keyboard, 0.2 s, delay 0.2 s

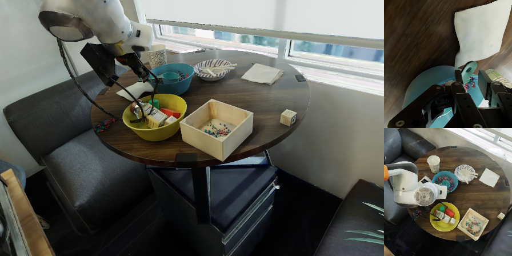R -204 296 698, 2 83 56, -57 -45 68, 27. Camera 386, -7 61 79, 99 12 0

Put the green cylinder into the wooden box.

> x1
